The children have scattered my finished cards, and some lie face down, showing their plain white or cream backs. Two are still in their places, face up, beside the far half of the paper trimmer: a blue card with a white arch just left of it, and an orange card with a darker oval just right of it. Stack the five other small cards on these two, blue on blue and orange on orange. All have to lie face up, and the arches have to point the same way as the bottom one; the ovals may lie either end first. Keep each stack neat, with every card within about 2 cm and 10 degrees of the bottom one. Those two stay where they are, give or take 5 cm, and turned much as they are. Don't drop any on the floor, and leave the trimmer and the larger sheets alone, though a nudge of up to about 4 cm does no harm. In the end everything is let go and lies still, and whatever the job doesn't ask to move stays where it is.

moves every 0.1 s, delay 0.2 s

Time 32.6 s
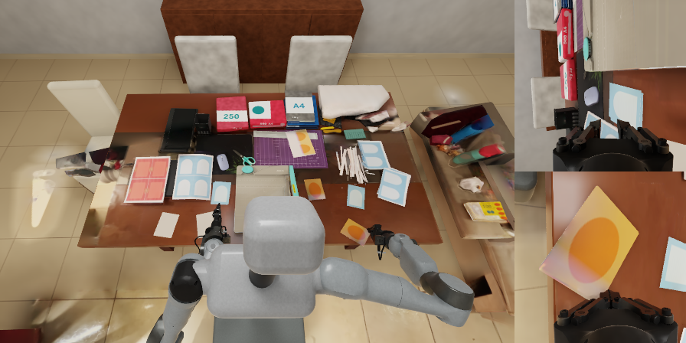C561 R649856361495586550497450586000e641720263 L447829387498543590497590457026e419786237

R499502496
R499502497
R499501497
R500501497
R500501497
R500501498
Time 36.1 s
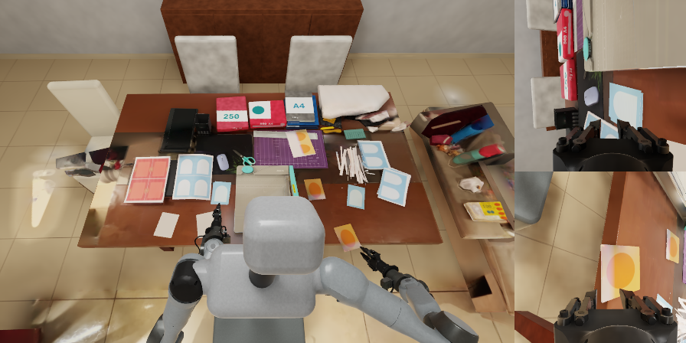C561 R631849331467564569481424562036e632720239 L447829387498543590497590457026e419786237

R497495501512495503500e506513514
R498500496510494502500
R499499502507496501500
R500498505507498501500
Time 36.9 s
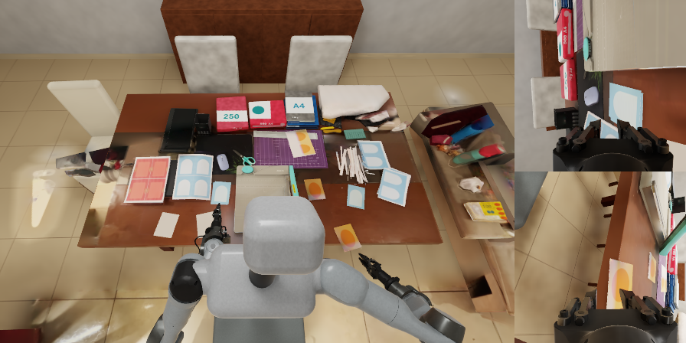C561 R629850325455549575479413544036e633730242 L447829387498543590497590457026e419786237

R501497507506499501500
R502496508503500501500
R501495508
R501495508
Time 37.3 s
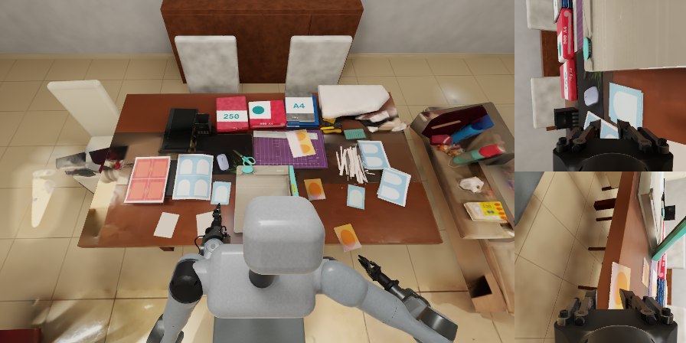C561 R628852323452542577478409536036e632737243 L447829387498543590497590457026e419786237

R501494508
R501494507
R501496506
R500497504
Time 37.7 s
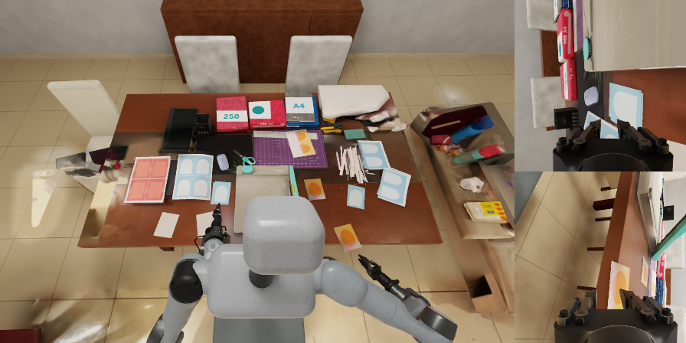C561 R628851324452542577479409536036e632737244 L447829387498543590497590457026e419786237

R500498502
hold
hold
hold
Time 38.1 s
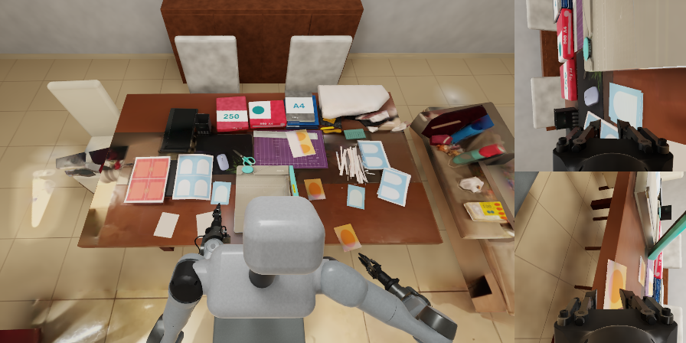C561 R629850325452541578479409535036e632737244 L447829387498543590497590457026e419786237

R493509509
R486517520
R482514526
R482507526
R487503520e495510496
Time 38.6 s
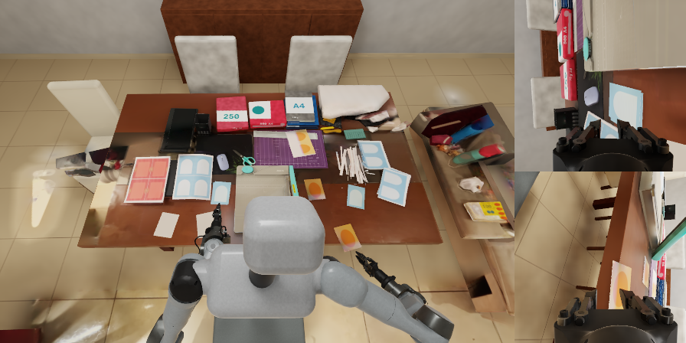C561 R626854330452541577478409535036e631741244 L447829387498543590497590457026e419786237

R490501514e495508495
R496498508501501500474
R498496504501500500474
R500491500500500500472
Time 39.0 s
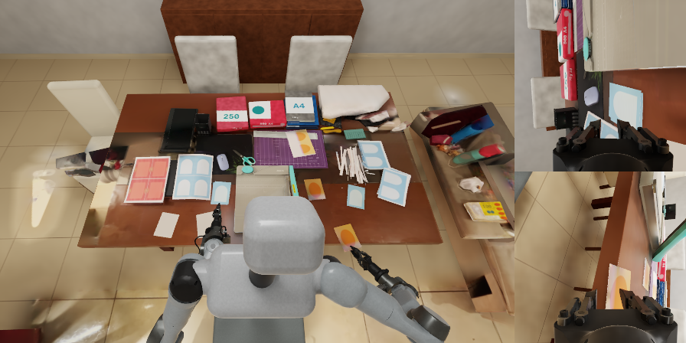C561 R621856336452541577478409535032e630744244 L447829387498543590497590457026e419786237

R500486499500500500486
R499475501500500500495
R499468501
R498464506e511458506
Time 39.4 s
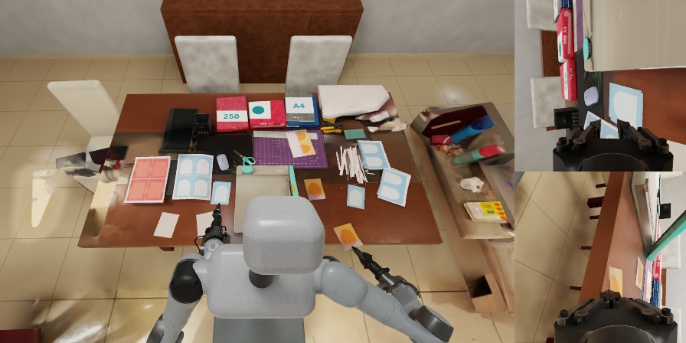C561 R621850338452539578479408533002e631739243 L447829387498543590497590457026e419786237

R498466510e510461508
R496472518
R497476524
R498485516
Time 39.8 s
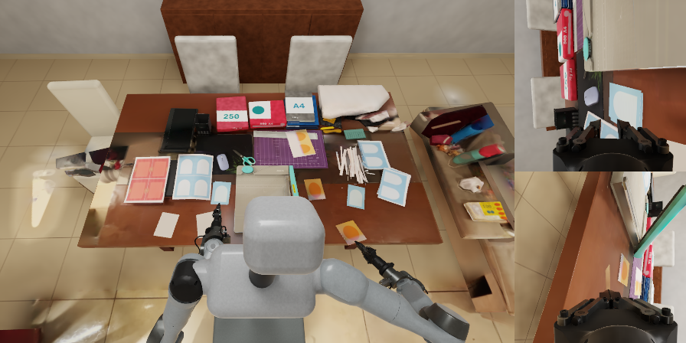C561 R621837342452540579479408534002e634727244 L447829387498543590497590457026e419786237

R498495505
R499502497
R499502498
R499501498
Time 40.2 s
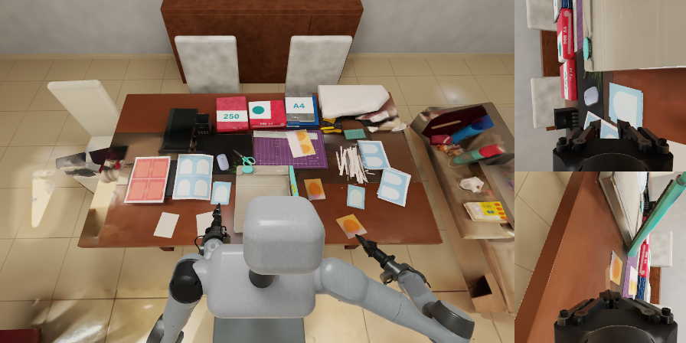C561 R621831347452540578479408533002e635723245 L447829387498543590497590457026e419786237

R500501499
hold
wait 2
R502489509499501500500 L496503501497501499474
R504477519 L492506502495502499474
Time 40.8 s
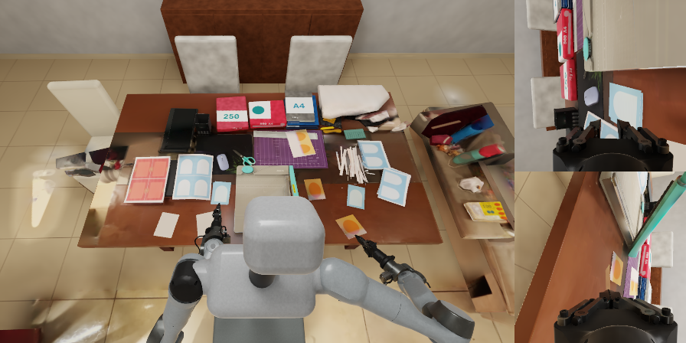C561 R621832347452540578479408534002e635723245 L447829387498543590497590457026e419786237

R504473521500501501500 L489503504496501500484
R500477523499502501500e502485505 L490504503496501500500
R496479527499503501500e503485507 L491505502495502499500
R491481526 L490504502495502500500
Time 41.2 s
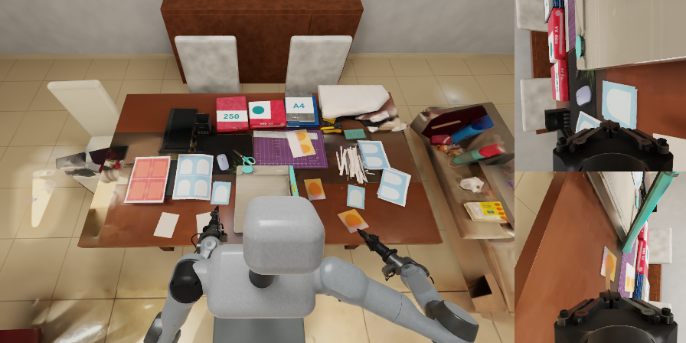C561 R623824354453541578481409536002e635719245 L445832387500549587497587451000e416786239

R489484527500501500500 L490503503495502500500
R487485530499502501500 L490504503495502499500
R485486529 L489503503496502500500
R483489530500501501500e506497515 L489505503495502500500
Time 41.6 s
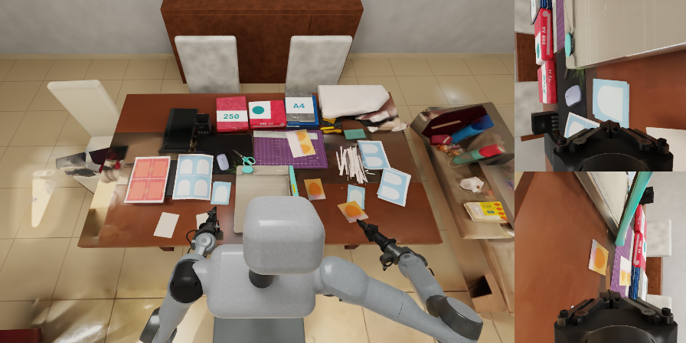C561 R621819363456542579482409538002e636716246 L442834387503555584497584445000e412785241

R482493532e507498519 L489507502494502500500e494501507
R479494528499500501500 L489505503496501500500e495501507
R479497528499501501500 L489506502496501500500
R477498531500502501500 L488507501494502500500
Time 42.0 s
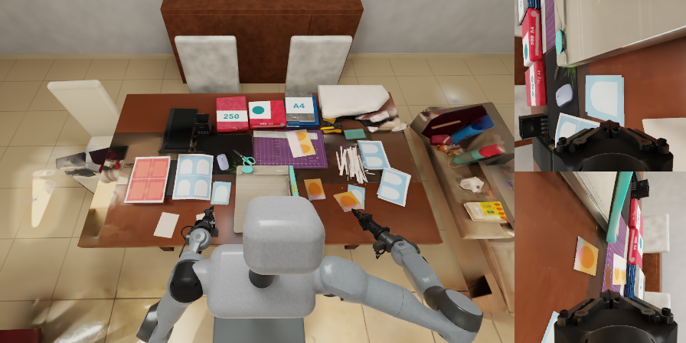C561 R616814375457542580485409539002e638716251 L438836388506561579495579439000e409785244

R476499529 L488506502495502500500
R474502526500500501500 L488505503495501499500
R474506528499501501500 L488508502494501499500
R473506525499501502500 L488505503495502500500
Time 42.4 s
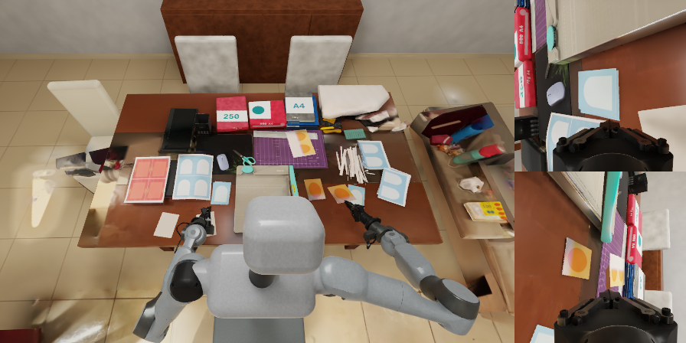C561 R608814387459543581487410541002e640717260 L434839389509567574494574433000e405785248

R472508524 L489506502495502500500
R472512523499501501500 L488507502495502500500
R473512522 L488506502495501500500
R471514520500500501500 L488506502495501500500
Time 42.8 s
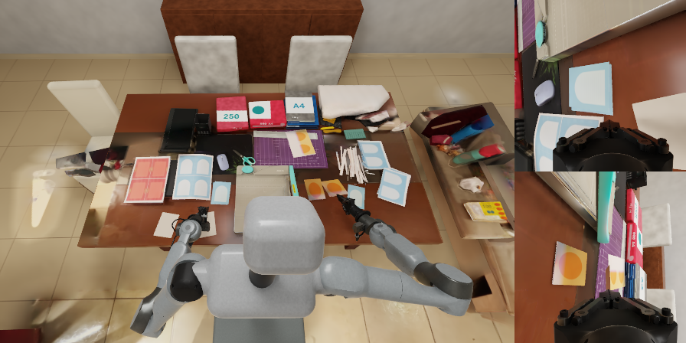C561 R600818397462543582490410543002e642718272 L431842389512572568493569428000e402784252

R473517519500501501500 L489506502495502499500
R473519514498500501500 L489506502495501500500
R482513508 L491504502
R487511506 L495503501498501500500
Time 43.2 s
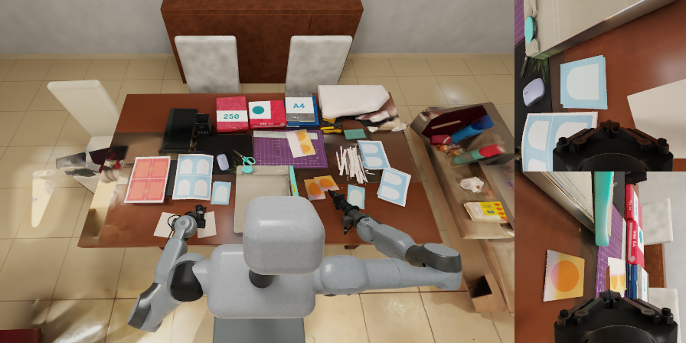C561 R593822405463542583492410543002e643719286 L428844390514577563491564424000e399784255

R490512506500501500500 L495505500497501499500
R488512505 L494503501
R488510503 L494502501498501500500
R492509503499500500500 L496503501
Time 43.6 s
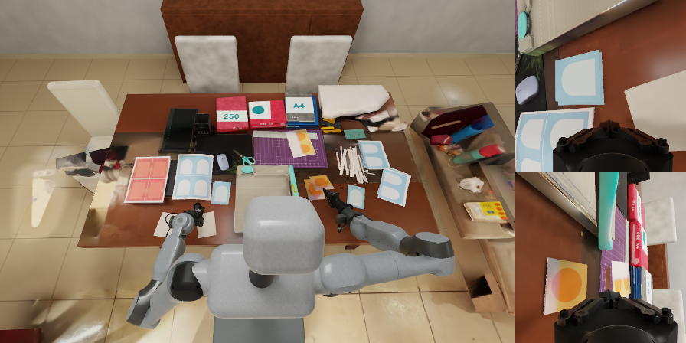C561 R587827409463543582493410544002e642720297 L425845390514579559491561421000e397783258

R494507502 L495502502
R495505502 L497502500499500500500
R495504503 L497501500
R495505503500501500500 L497501501
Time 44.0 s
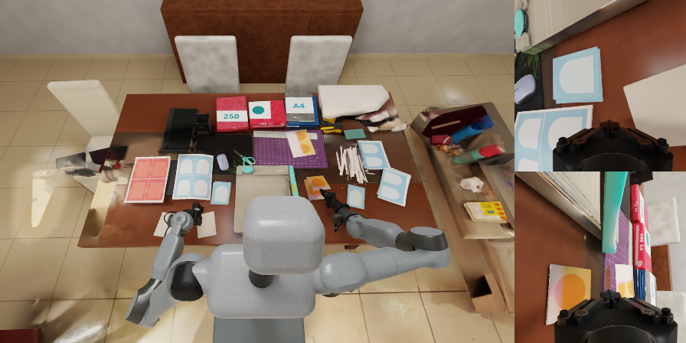C561 R584830410463544582493411545002e640721302 L424846390515580557490559420000e397783259

R495504503 L497502501499500500500
R495503502 L497502501
R498501502 L498501501
hold
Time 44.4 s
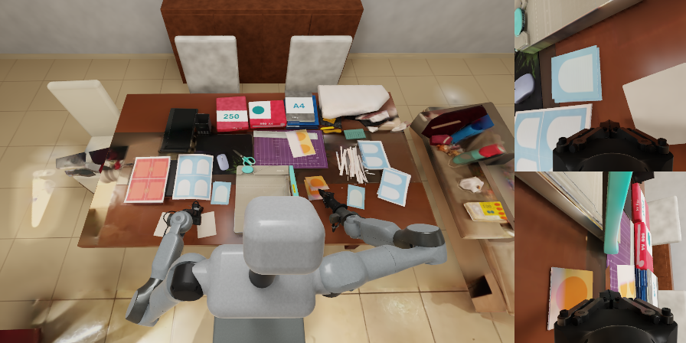C561 R582832411464544582494411545002e640722305 L423847390515581557490558419000e396783259

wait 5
R500513500500501500499
R500527500501503499500
R497528497
R494520496
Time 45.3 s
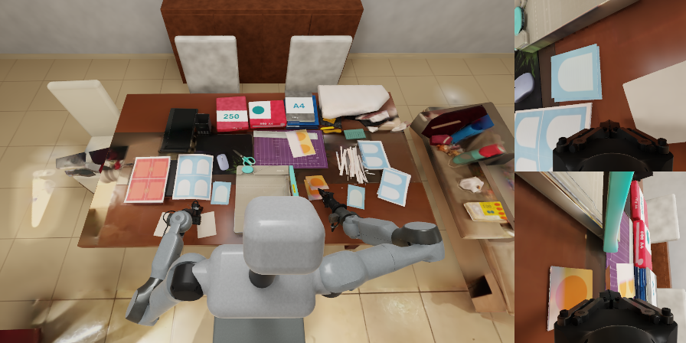C561 R583833412465543583495410544002e639723307 L423847391515581556490558419000e396783260

R499512498499499500526
R500511497499499500525
R501520493500500500520
R500529490500500500506
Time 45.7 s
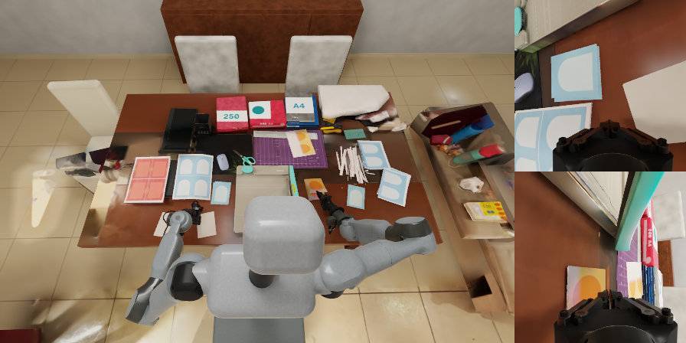C561 R582842411467544584494411544013e636728314 L423847391515581556490558419000e396783260

R500524484
R499511483
R502501478
R505499471
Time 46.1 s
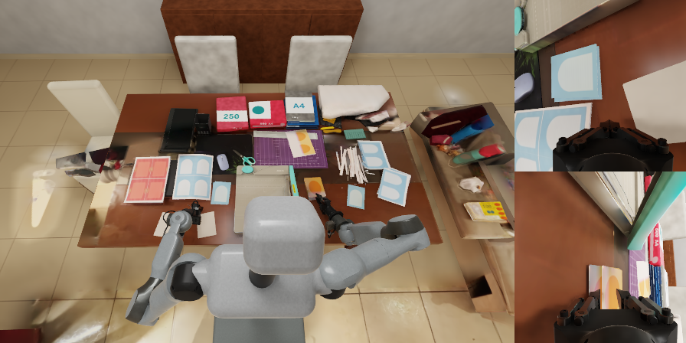C561 R583849408467543584494410544026e634731316 L423847391515581556490558419000e396783260

R507483470
R507469473
R507455484
R507450491
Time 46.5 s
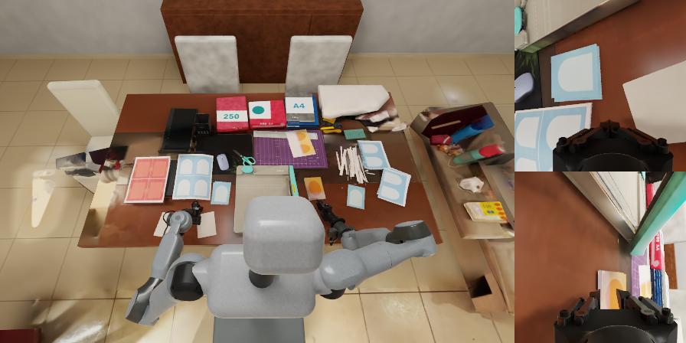C561 R583845397465544583493411545026e638728309 L423847391515581556490558419000e396783260

R506466498
R506483502
R502497501
hold
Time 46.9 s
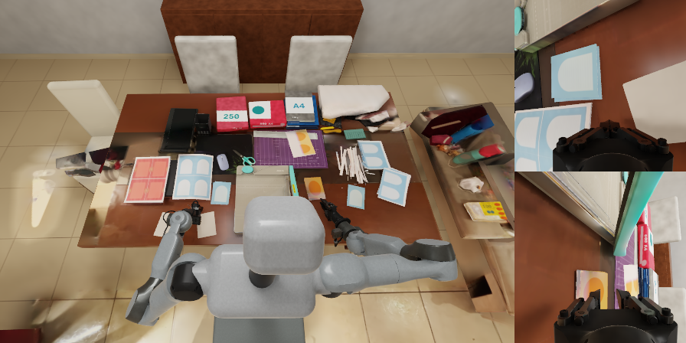C561 R584832393467544583494411545026e642721292 L423847391515581556490558419000e396783260

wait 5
L500507499
L500513498
L501515497
L501510497
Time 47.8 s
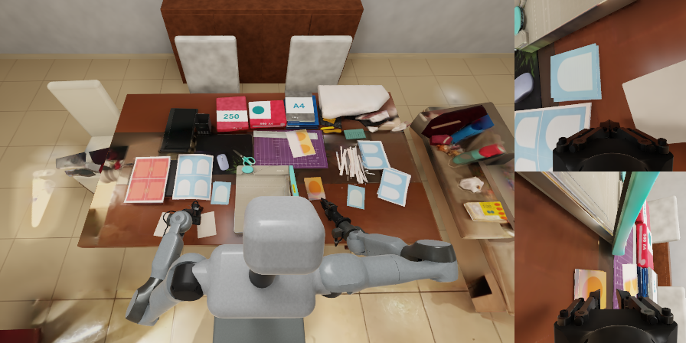C561 R585831393467544583494411544026e642720291 L423848391515581557489558419000e396783260

L501508498
L500508499
L501508499
L500507499
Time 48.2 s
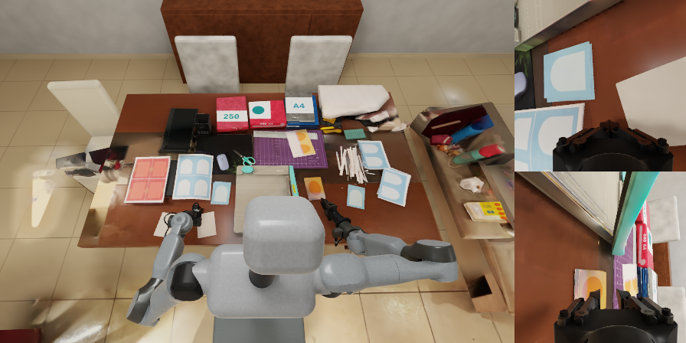C561 R585831393467544583494411544026e642720291 L423851390515581557489558419000e397784259

L501506500
L501504500
L501504500
L500504501
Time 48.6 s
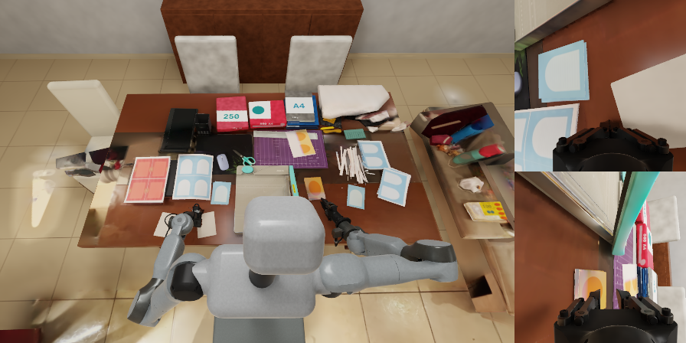C561 R585831393467544583494411544026e642720291 L423854390515581556490558419000e398784259

L501504500
L501504499
L501503498
L501503498
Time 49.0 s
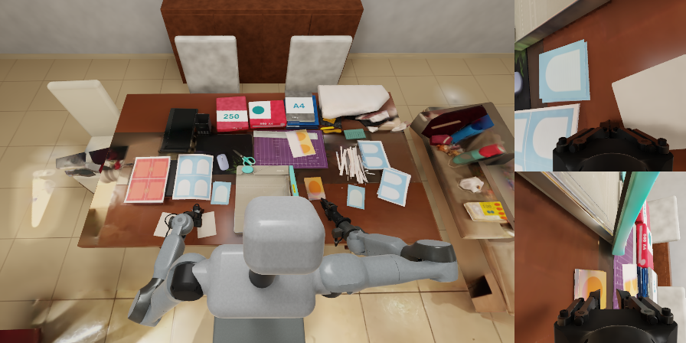C561 R585831393467544583494411544026e642720291 L423855391515581557489559420000e398785260

L501504497
L501504497
L500503497
L500503497
L500503497
L500503497
L500503498
L500503498
L500503498
L501503493493500501500
L502502489487500503500
L504502484490501502500
L506502482497501500500
L507502474
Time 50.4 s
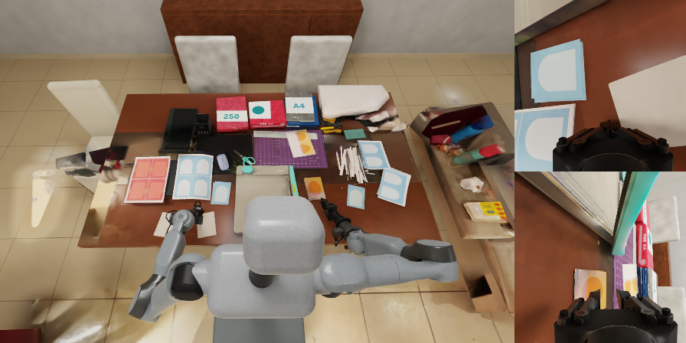C561 R585831393467544583494411544026e642720291 L422855389513585550489552415000e397785263

L507502469
L507502466
L506502466
L506502466
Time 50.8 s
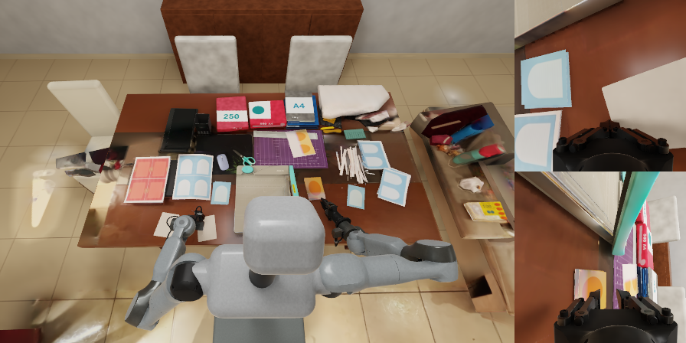C561 R585831393467544583494411544026e642720291 L425855381513586549488550414000e397783257

L506502466
L505502475
L503501484
L501495492
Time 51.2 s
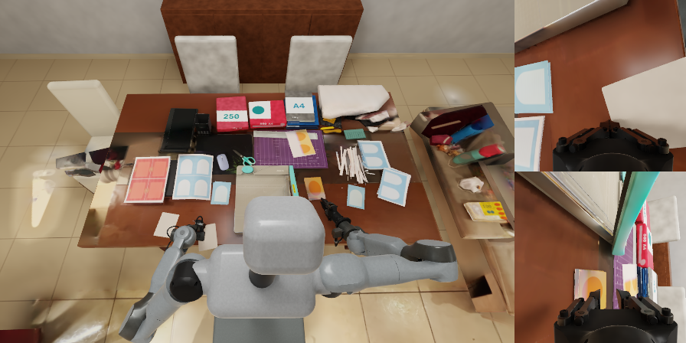C561 R585831393467544583494411544026e642720291 L427855368513586549488550414000e396777246

L500488497
L502483489506498501514
L503479479514497501512
L507487475510498500510
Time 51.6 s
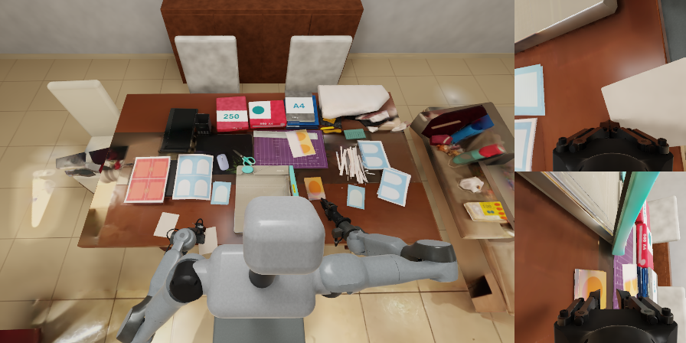C561 R585831393467544583494411544026e642720291 L428854364513588546488548413000e396775243

L504490475510497500526
L504489474515497501525
L505496470510497500517e516468465
L505497471510497500500e516470471
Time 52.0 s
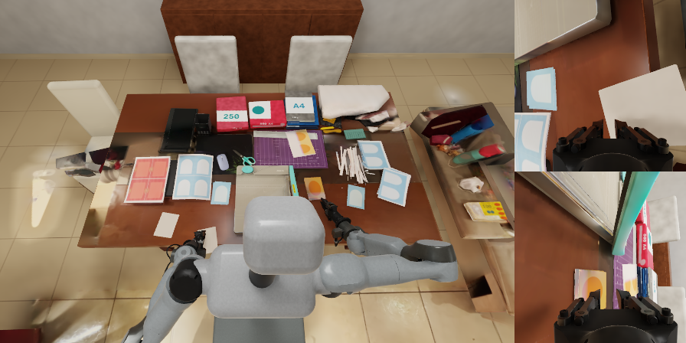C561 R585831393467544583494411544026e642720291 L429848356510578562491562422018e401766226

L505494471514497501500
L505501469509497500500
L503503470509497500500
L503499474512497500500
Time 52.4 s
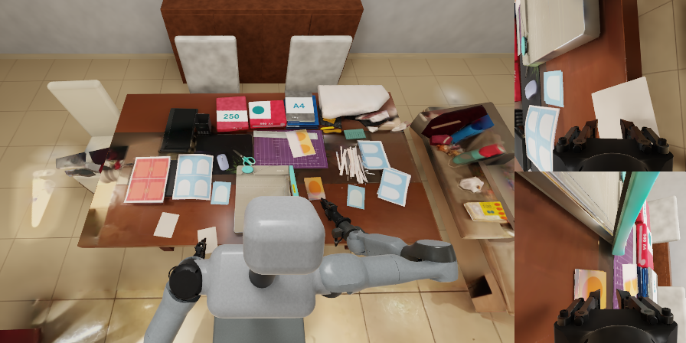C561 R585831393467544583494411544026e642720291 L431846342507565576494576436035e410752211

L504505469509497500500
L501502483505499501500
L500502488504499501500
L500499491507499500500
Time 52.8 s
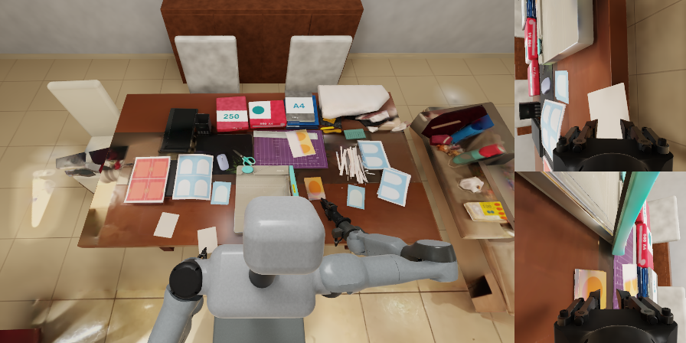C561 R585831393467544583494411544026e642720291 L432846332505554584497584446035e417746205

L502503487506499500500
L501503489504499500500
L500501492503499500500
L500500495503499500500
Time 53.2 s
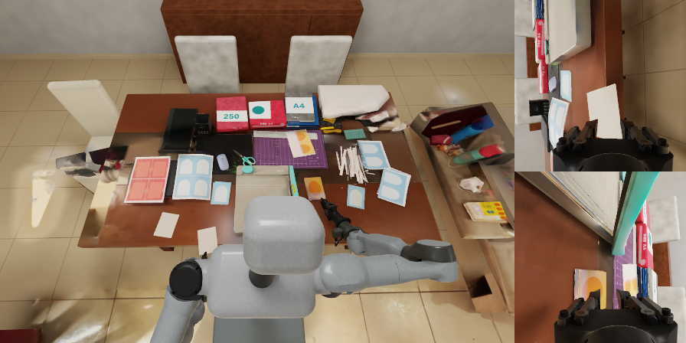C561 R585831393467544583494411544026e642720291 L432847327503548588497588452035e420745203

L500500496503499501500e496501502
L500500497503500501500e494501502
L501499498503500500500
L500499498503500500500
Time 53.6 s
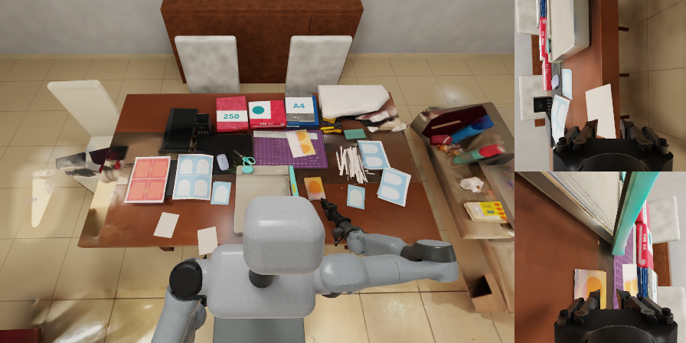C561 R585831393467544583494411544026e642720291 L433848323502544590498590456035e421745203

hold
L499498502
L500497504
L500496504
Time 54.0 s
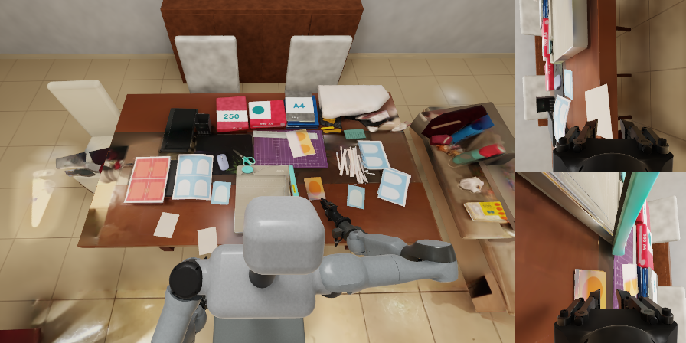C561 R585831393467544583494411544026e642720291 L433849321502543590498590457035e421745203

L500496504
L500496504
L500497503
L500498503
L499499502
hold
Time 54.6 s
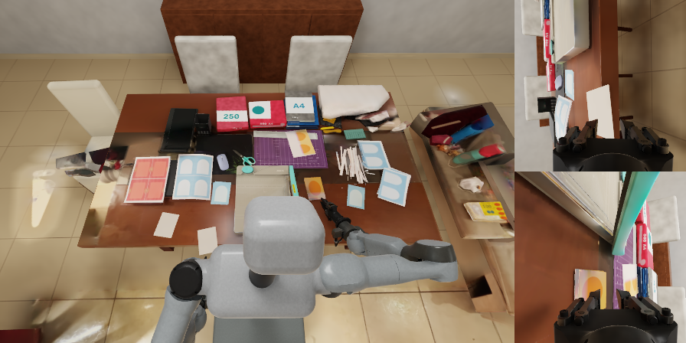C561 R585831393467544583494411544026e642720291 L433848321502542591498591458035e421745203

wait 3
L500508507
L501517514
L502516520
L502511523
